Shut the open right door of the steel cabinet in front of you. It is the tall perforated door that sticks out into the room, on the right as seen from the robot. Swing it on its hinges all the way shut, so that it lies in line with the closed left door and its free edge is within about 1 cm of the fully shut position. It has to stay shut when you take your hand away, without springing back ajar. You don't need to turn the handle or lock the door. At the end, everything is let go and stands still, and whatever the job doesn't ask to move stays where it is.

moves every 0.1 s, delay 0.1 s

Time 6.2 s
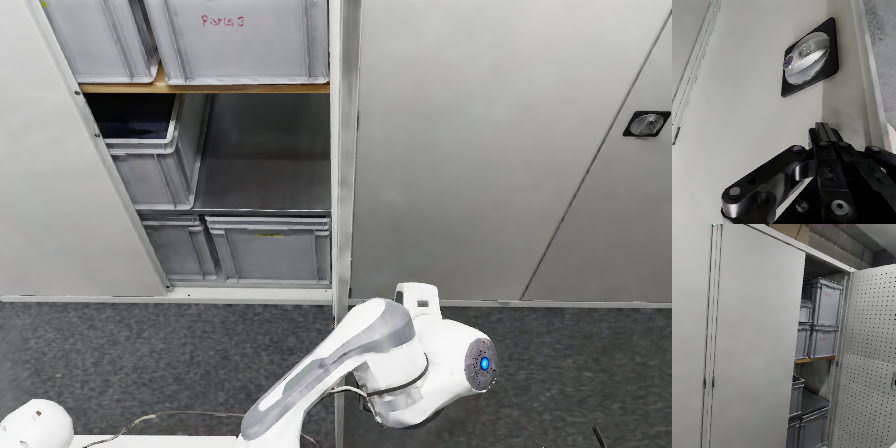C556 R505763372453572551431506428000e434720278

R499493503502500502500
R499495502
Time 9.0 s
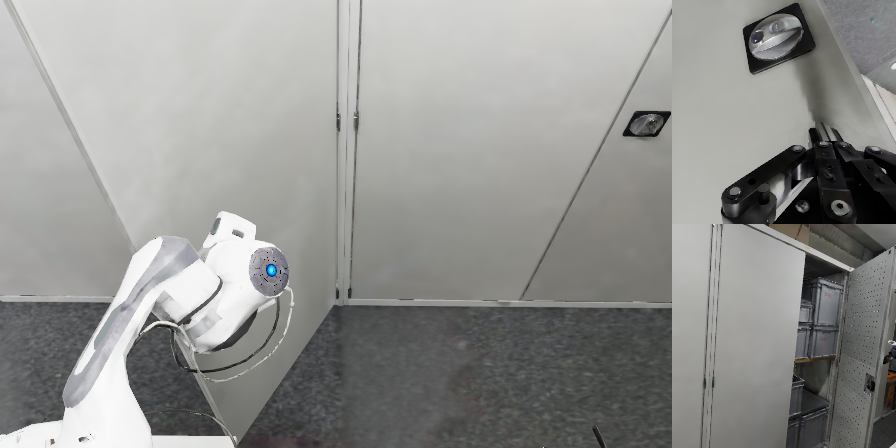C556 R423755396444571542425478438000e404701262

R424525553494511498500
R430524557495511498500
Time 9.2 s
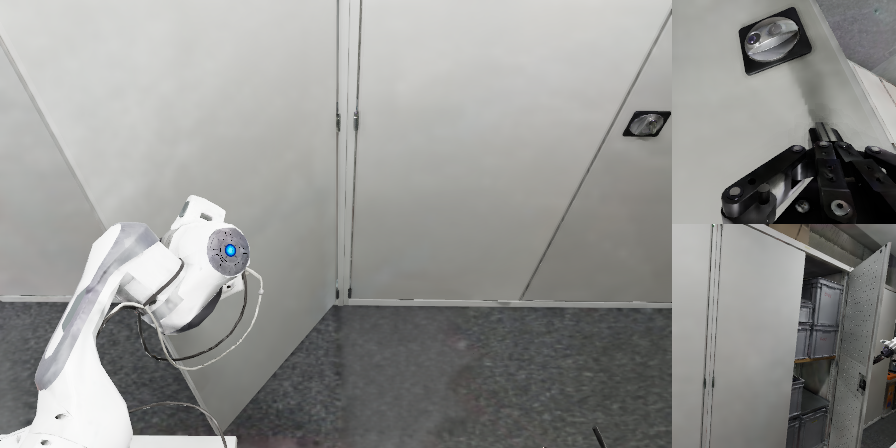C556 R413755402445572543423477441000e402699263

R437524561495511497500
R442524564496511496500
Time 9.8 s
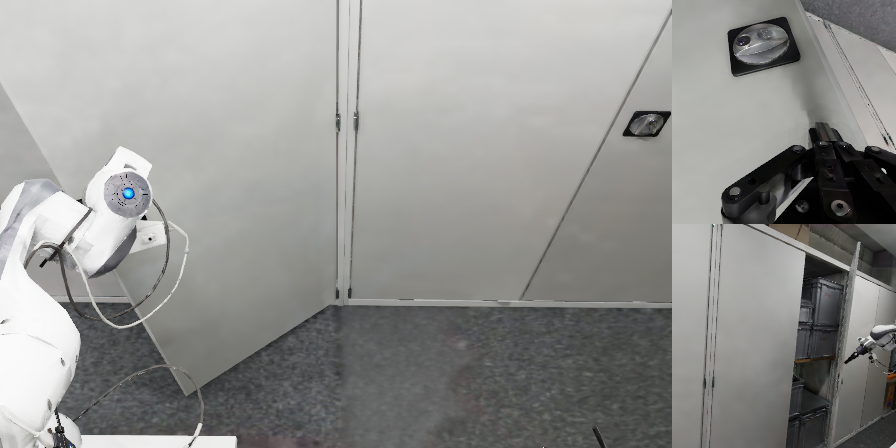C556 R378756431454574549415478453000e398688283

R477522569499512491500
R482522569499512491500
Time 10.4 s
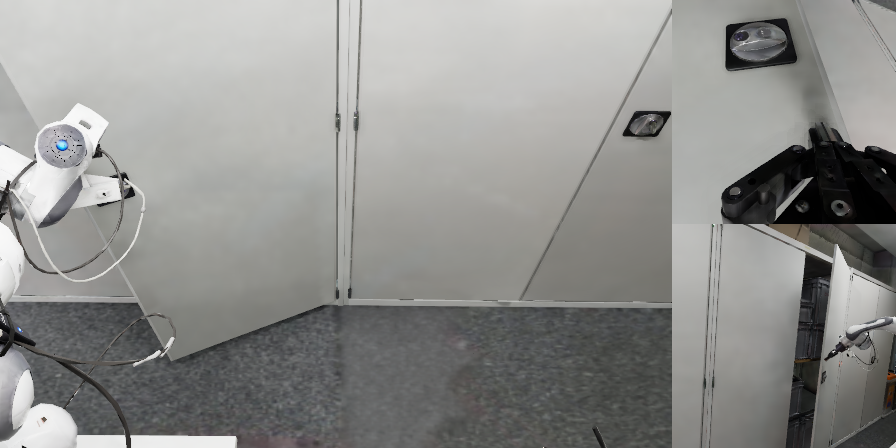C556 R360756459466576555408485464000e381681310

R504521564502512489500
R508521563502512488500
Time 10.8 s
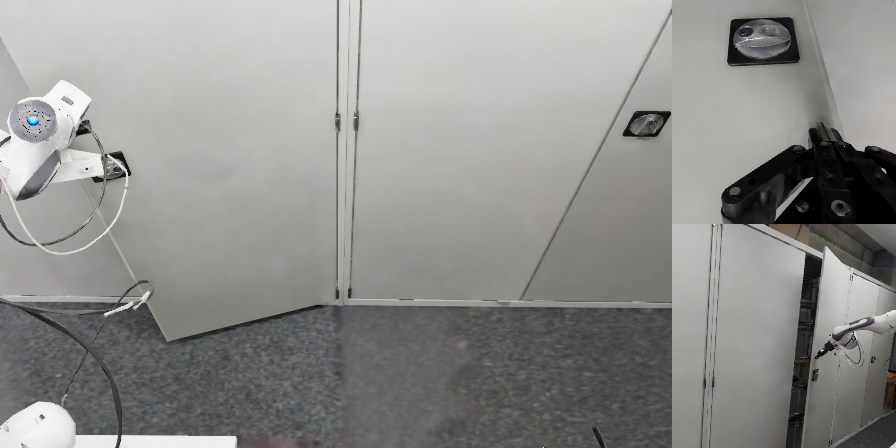C556 R354756476475576560405492471000e365683325

R514520554503511489500
R517520552503510489500
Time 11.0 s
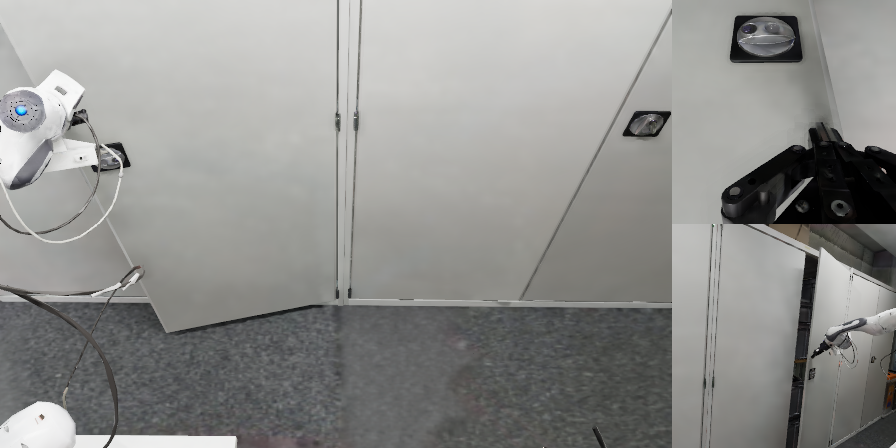C556 R352756482478576562404495473000e360684329

R520520549503510490500
R523520546503510490500
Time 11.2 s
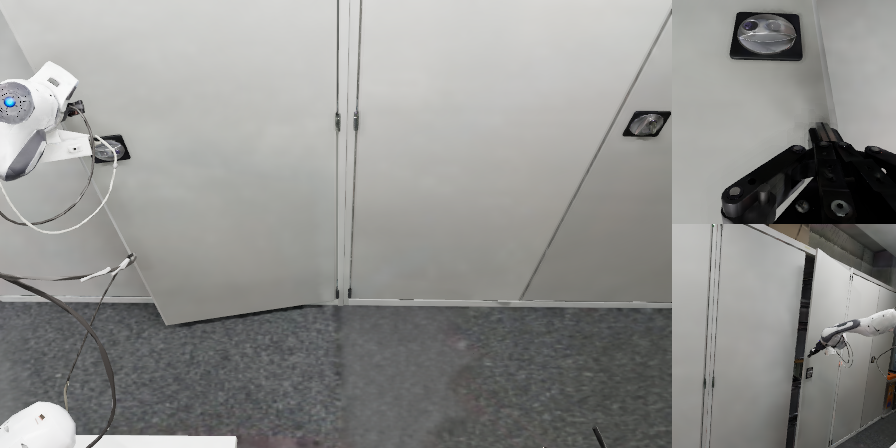C556 R350756489483575564403498476000e355687334

R525520543503509491500
R525520540503509491500
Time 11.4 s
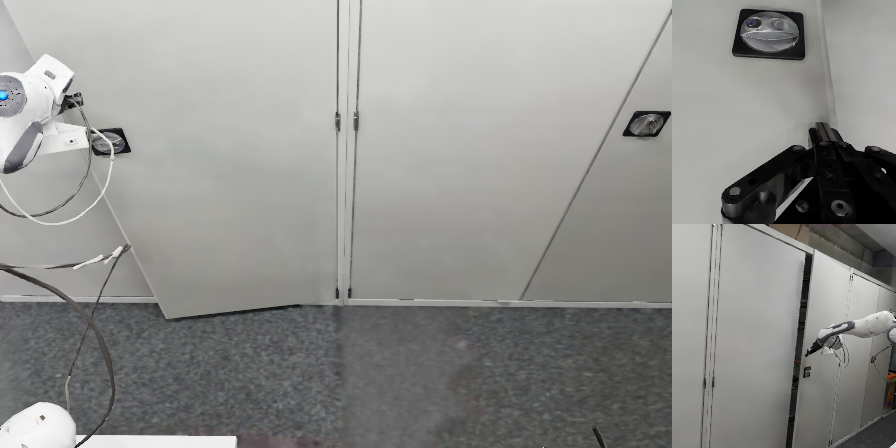C556 R349756496488574566402502480000e349691340

R526519537503508491500
R527519534503508492500
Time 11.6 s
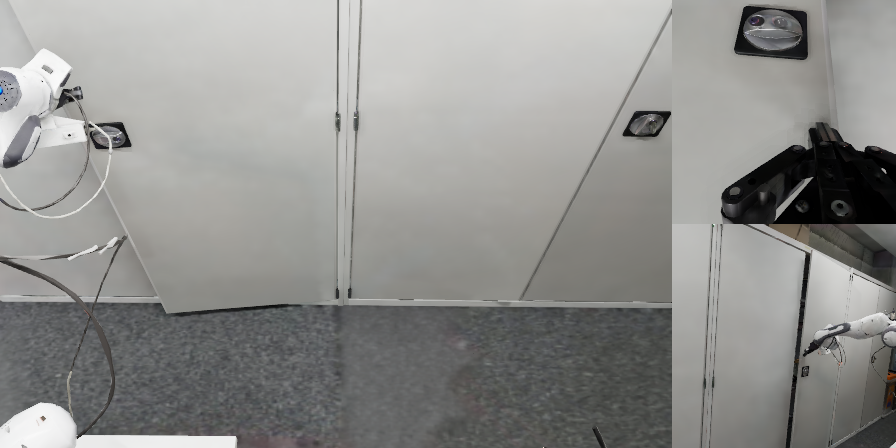C556 R348757501491573568402504483000e346694344

R527519531503507492500
R528519528503507492500
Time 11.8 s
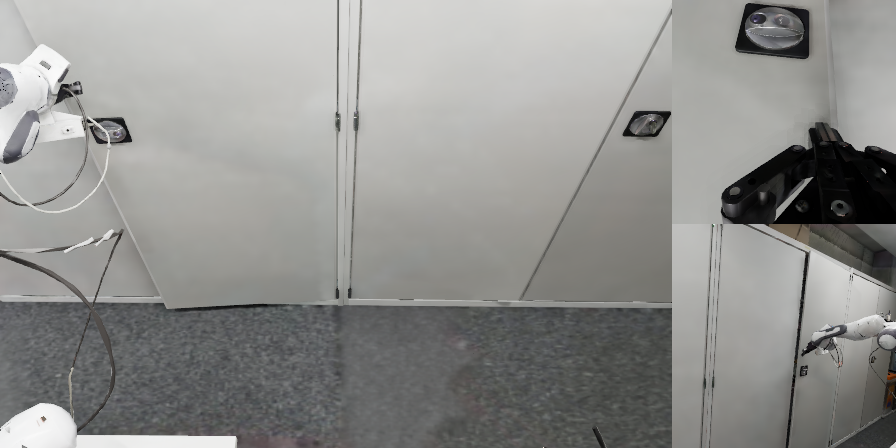C556 R348757506494572569401506485000e344697347

R528518524502506492500
R529518521502506493500
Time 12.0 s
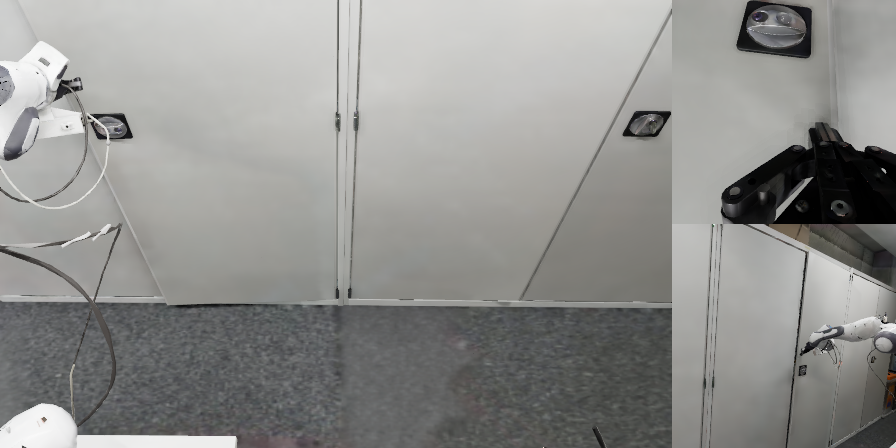C556 R347757508496571570401508487000e343699349

R530517515501505493500
R530517510500504494500
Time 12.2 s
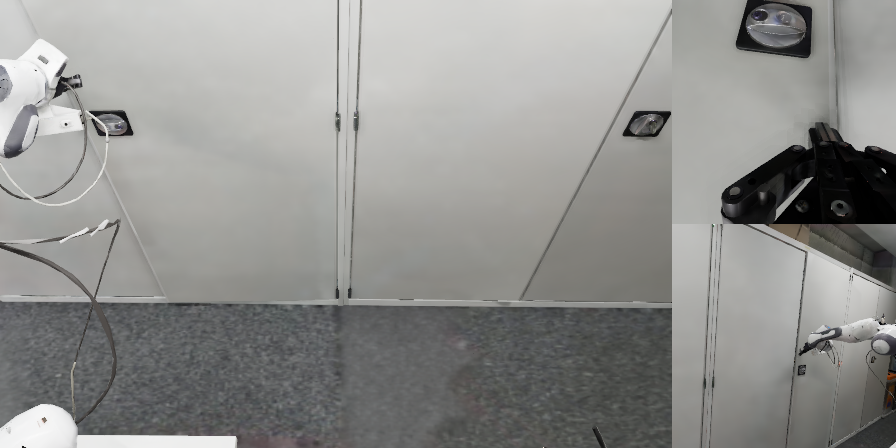C556 R347757511498570571401509488000e341701351

R531517506499503494500
R530517503499503495500
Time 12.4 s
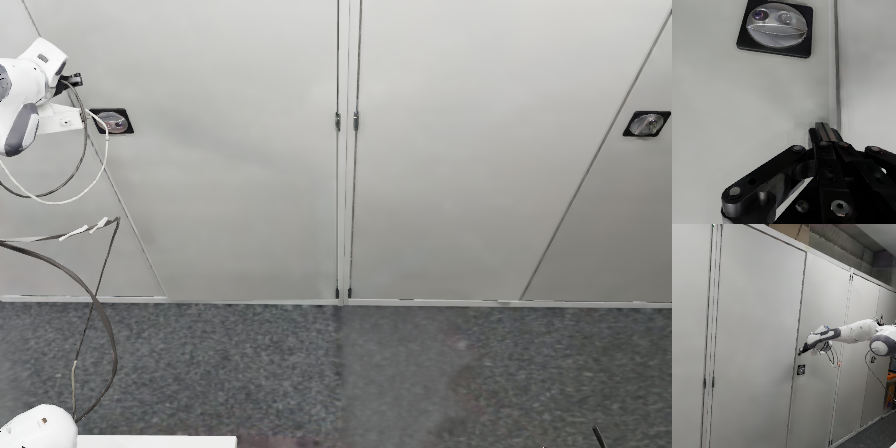C556 R347757513499570572401510489000e341703353

R530517501499503495500
R529518501499503495500
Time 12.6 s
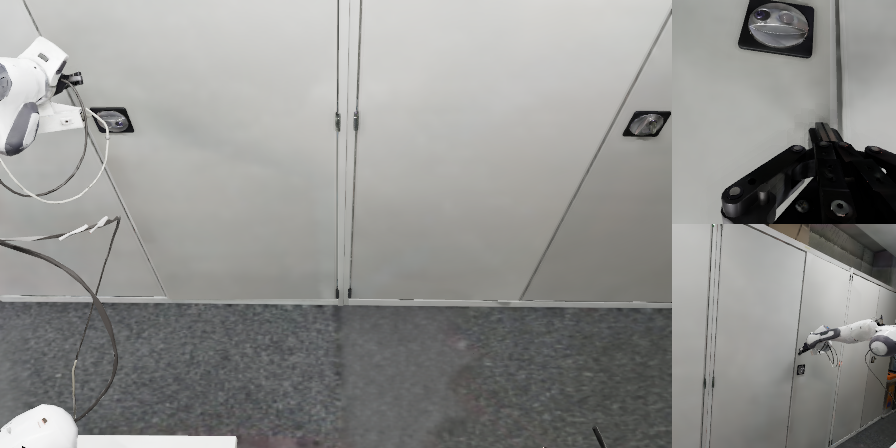C556 R348757513499569572401510489000e341703353

R526517500499503495500
R518513499499502496500
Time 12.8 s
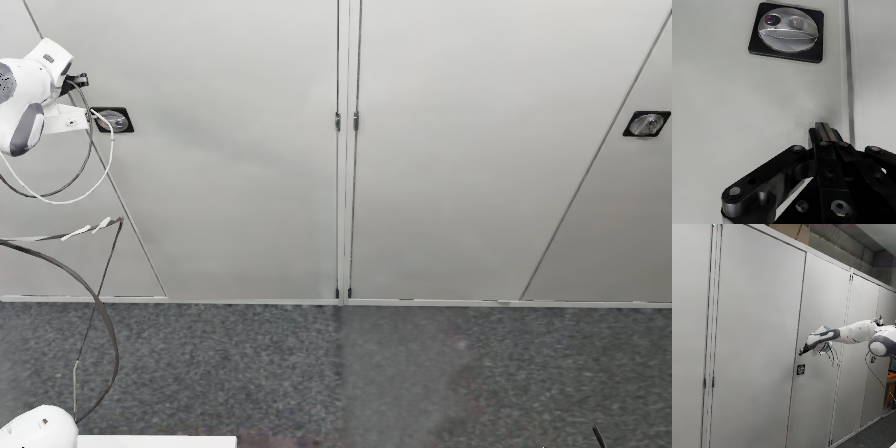C556 R350758514500570572401511490000e341703354

R508507498
R501501498
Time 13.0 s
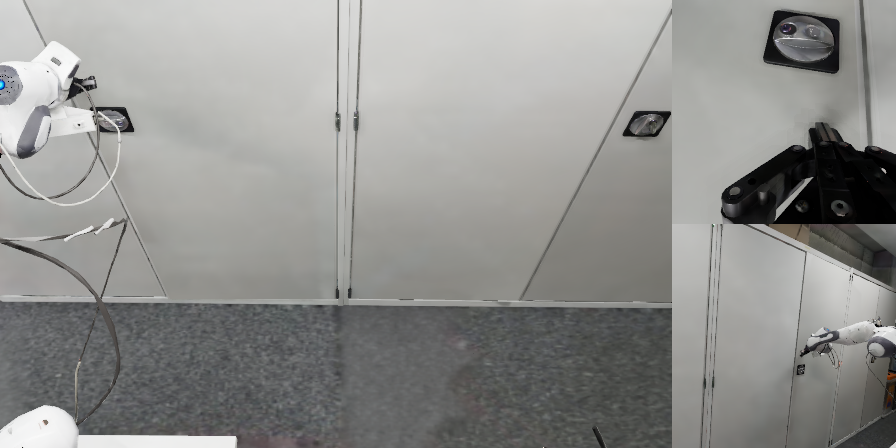C556 R355762514504570571401514492000e341704355

R498498497
R498497497
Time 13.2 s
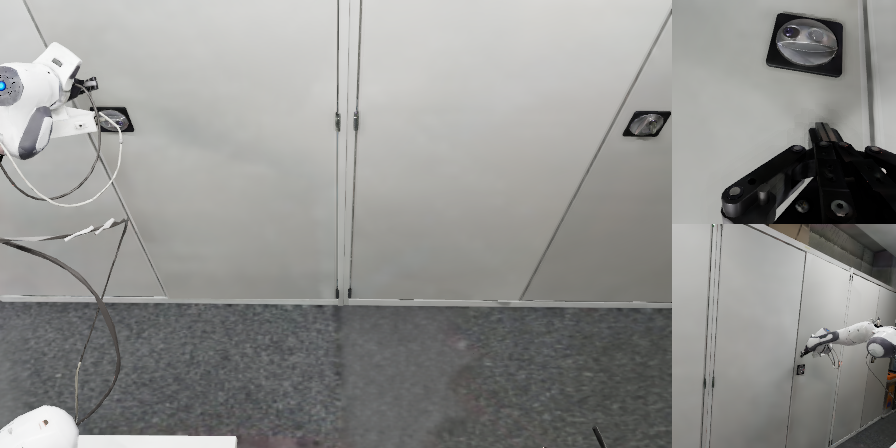C556 R355762515504570571401514492000e341705355

R498498497
R498498496
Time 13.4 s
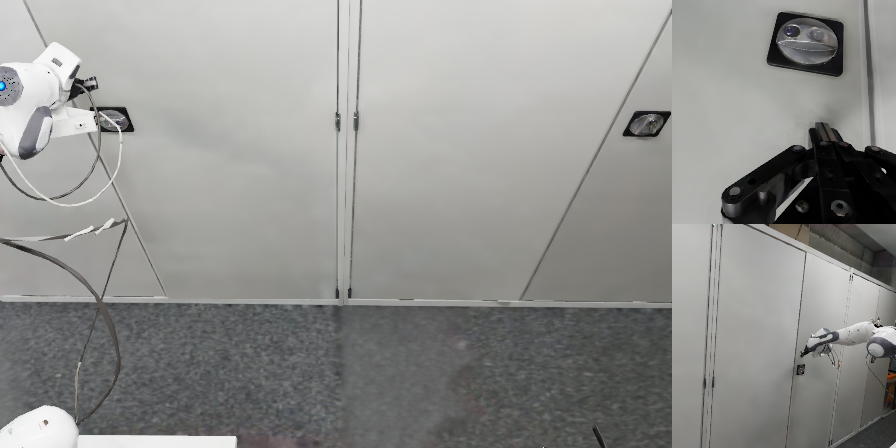C556 R355762515505570571401515492000e341705355

R498498496
R498498496
R499499496
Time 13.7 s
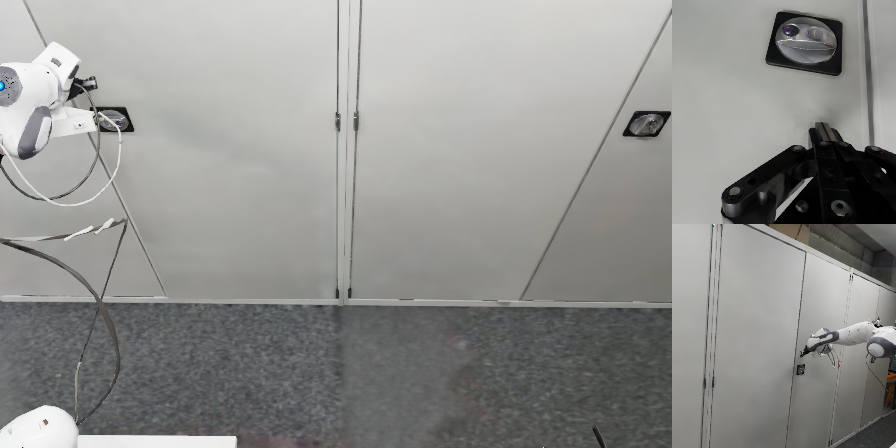C556 R355762515504570571401515492000e341705355

R500500497
R501501497
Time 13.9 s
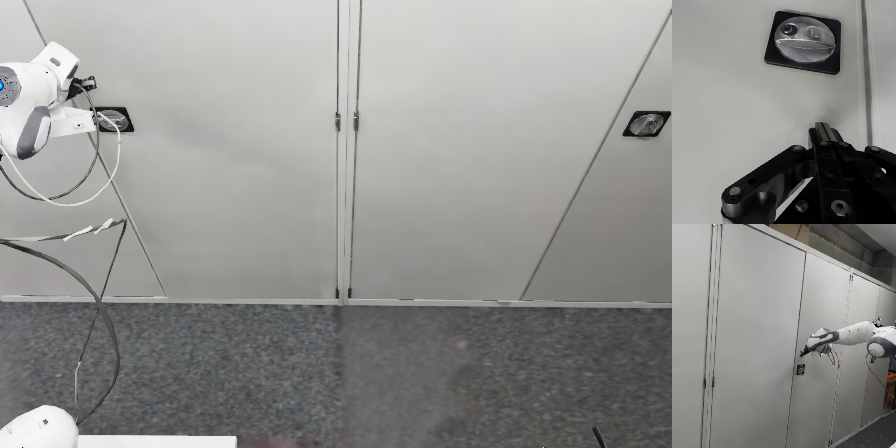C556 R354761514504570571401514492000e341705355

R501501498
hold
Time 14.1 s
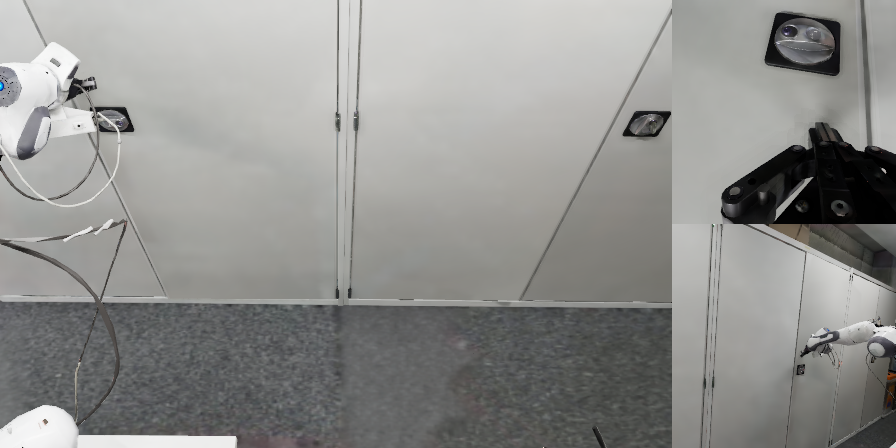C556 R355761514504570571401514492000e341704355

hold
hold
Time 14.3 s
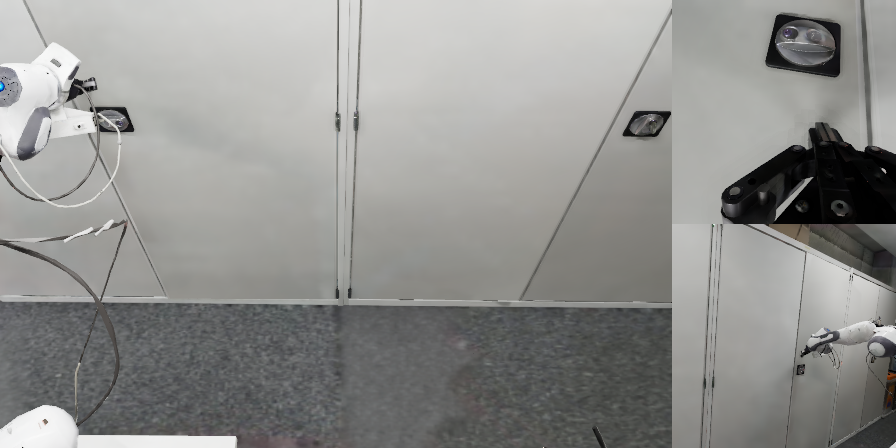C556 R355761514504570571401514492000e341704355

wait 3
R500500502
R500500504
R500500505
R500500507
R500500508
R500500510
R500500510
R500500510
R500501510
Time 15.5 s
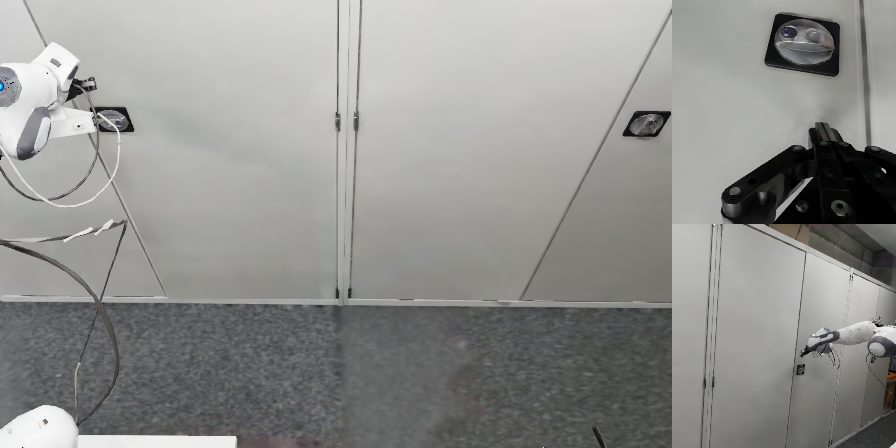C556 R354761514504570571401514492000e341704354

R501501509
R501502509
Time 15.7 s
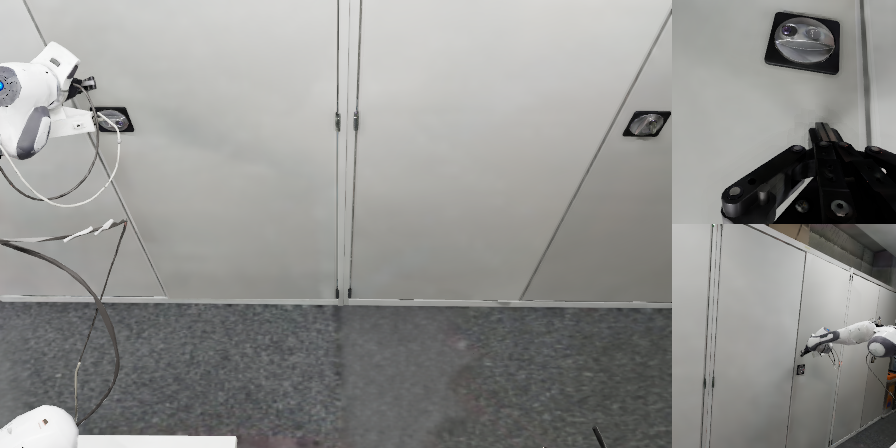C556 R354761514504570571401514492000e341704355

R501503507
R500502505
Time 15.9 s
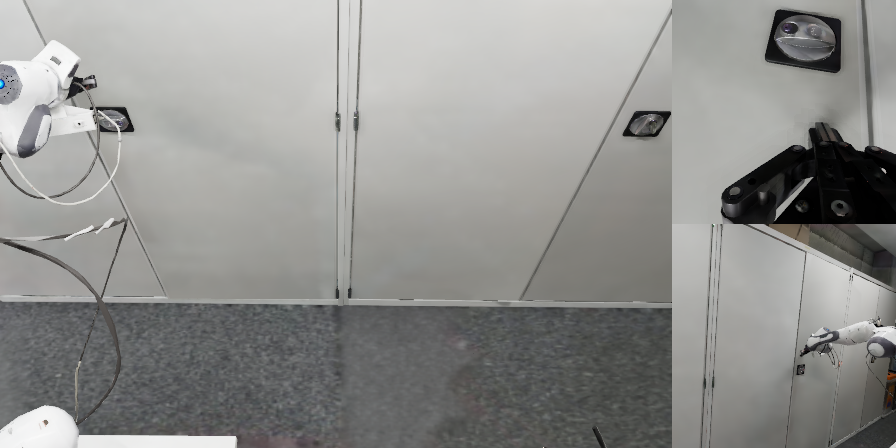C556 R355761515504570571401514492000e341705356

R499501503
R500500500
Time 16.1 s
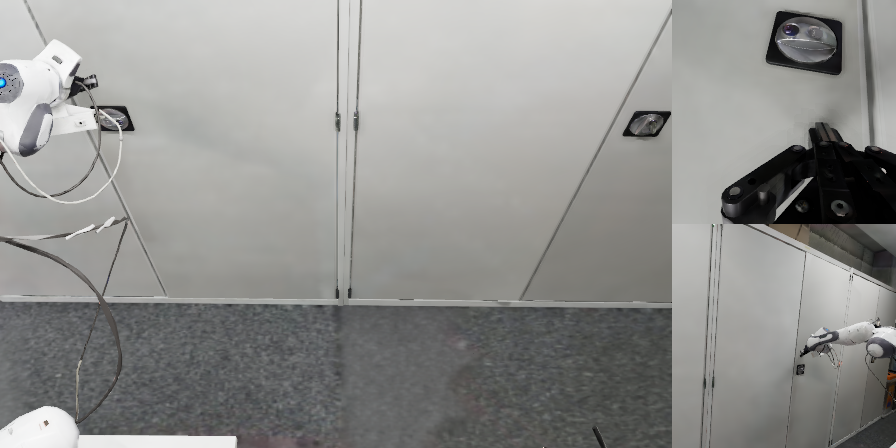C556 R355761516504570571401514492000e341705356

R500500500
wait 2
R500499496500500500514
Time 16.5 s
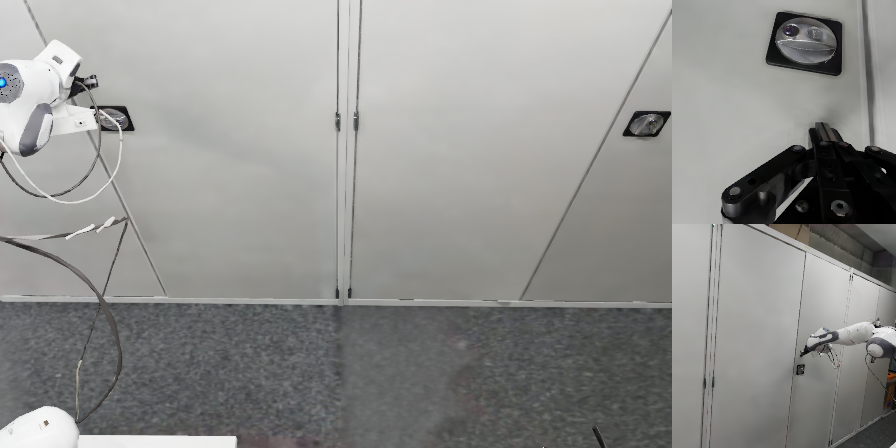C556 R355762516504571571401514492000e341705356

R500498491500500500512
R500495480500500500530
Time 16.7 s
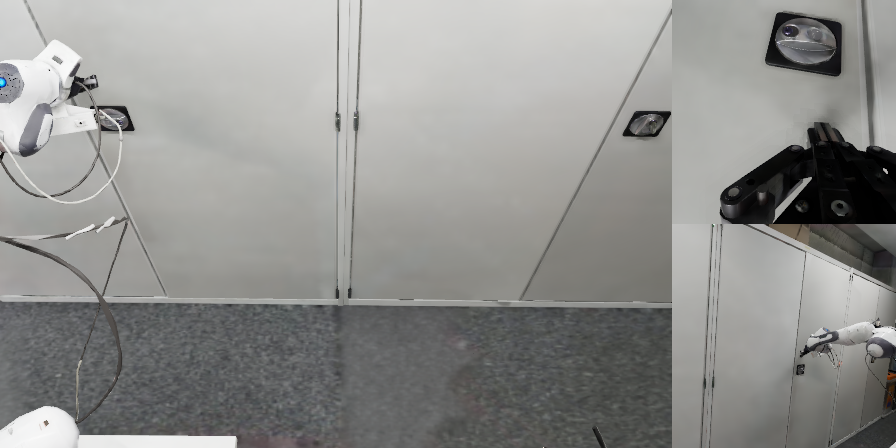C556 R355762515504571571401514491007e341705356

R501492469501500500522
R501489455501501500540
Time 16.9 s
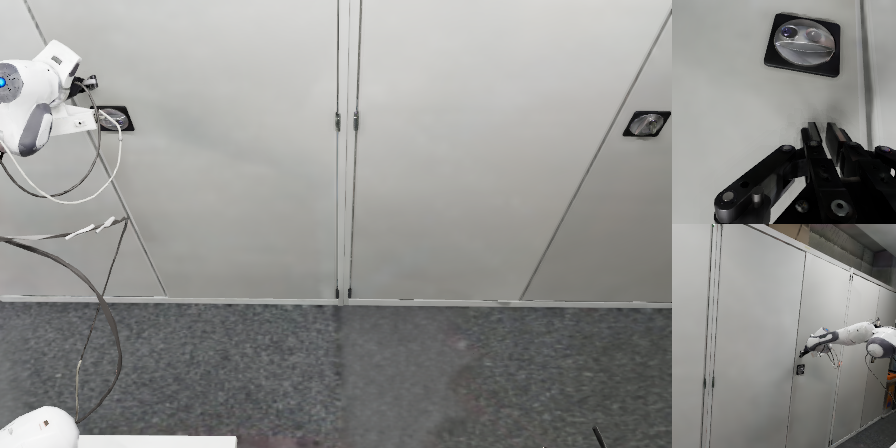C556 R355762515504571571402515491017e341705356

R499489443500501501533
R497490437500500502540
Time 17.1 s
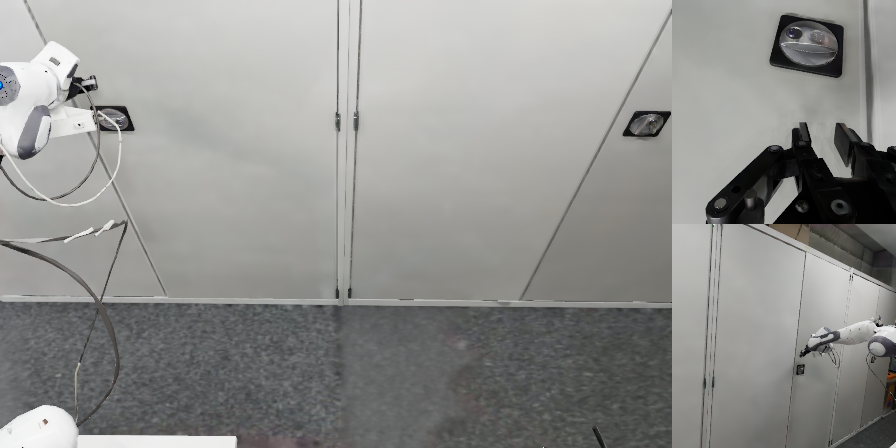C556 R355761513505570571402516491029e341704354

R496493436499500503536
R497497442499500504540
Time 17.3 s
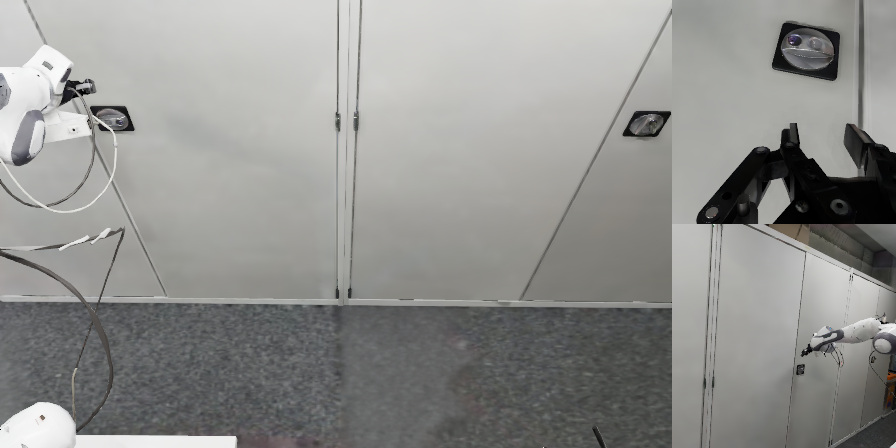C556 R355757506507570571402518492050e341698348

R498500448499500504533
R498502458499499504525
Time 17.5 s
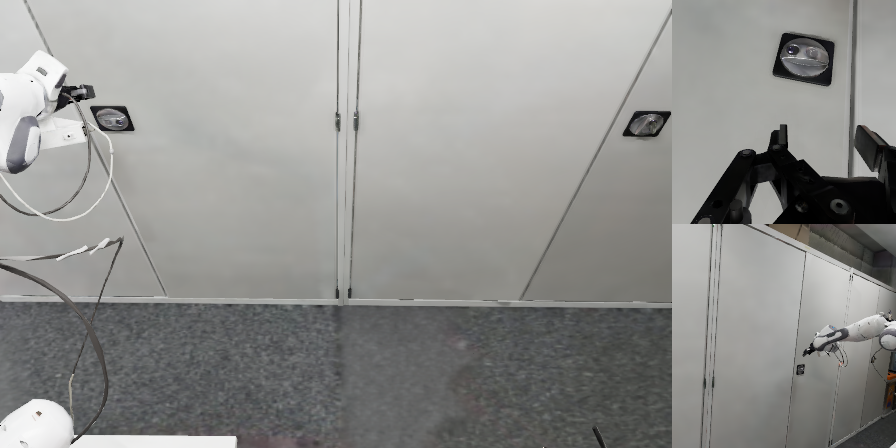C556 R355756500507570571402518492067e342695342

R499503465500499504517
R499504474500499504508
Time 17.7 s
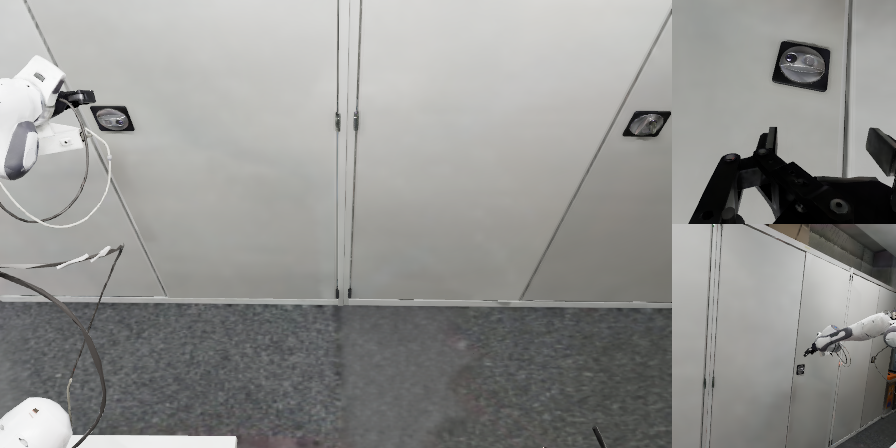C556 R355756497507570571402517492080e343693339

R499503479500500503500
R499503483
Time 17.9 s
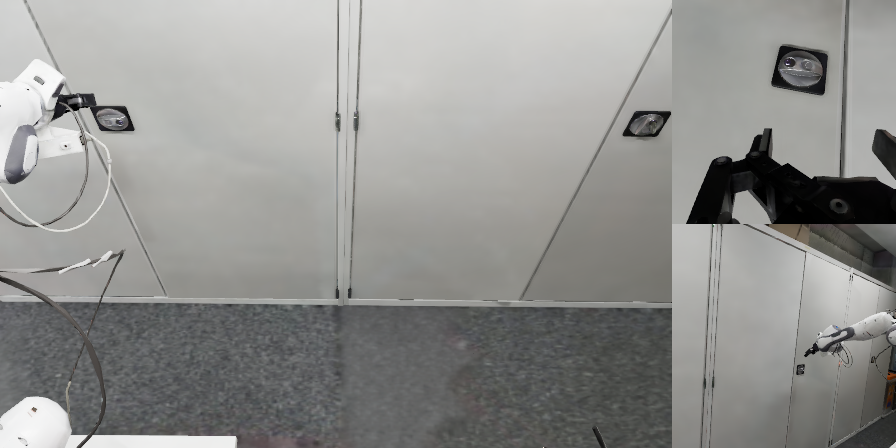C556 R355756494506571571402516492088e345691337

R499502485
R498502486
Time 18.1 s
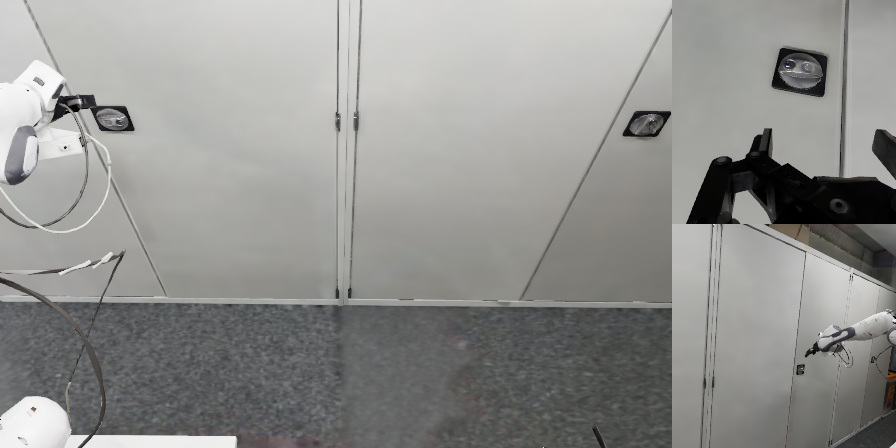C556 R355756494506571570402516492088e345691337

R499502487
R499502488
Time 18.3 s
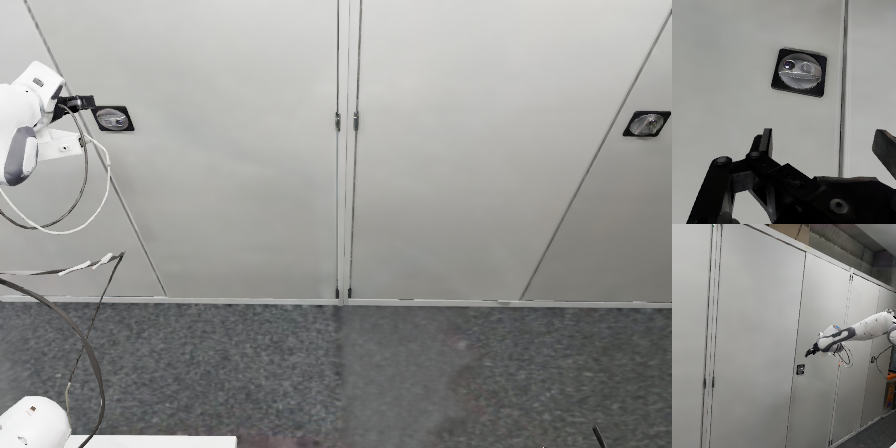C556 R355756493506571571402516492088e345690336

R500502490
R500501494
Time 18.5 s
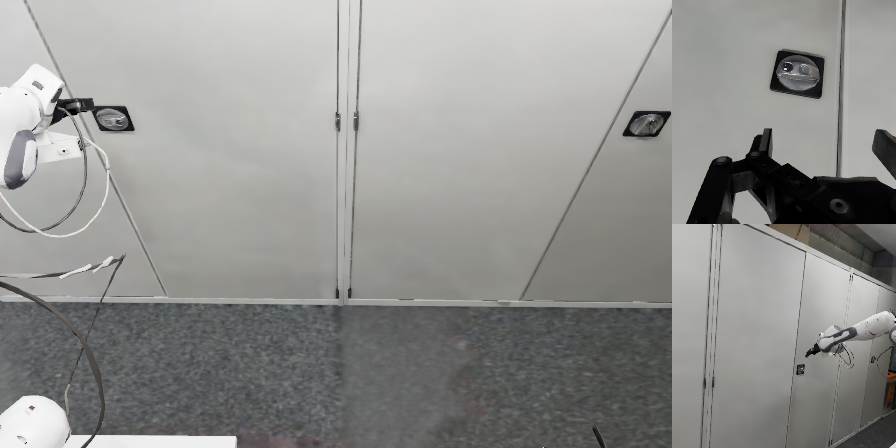C556 R355756492505570571402516492088e346690335

R500500498
R500500501
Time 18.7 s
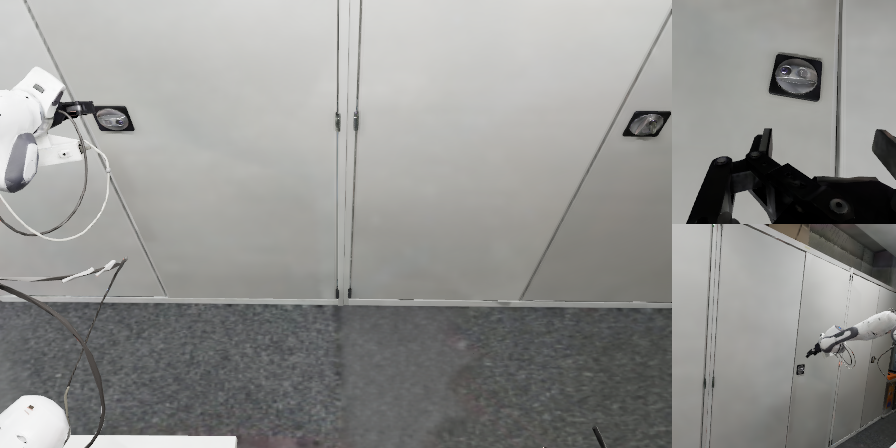C556 R355757490504571571401514492088e347689334

R500500502
R500500503
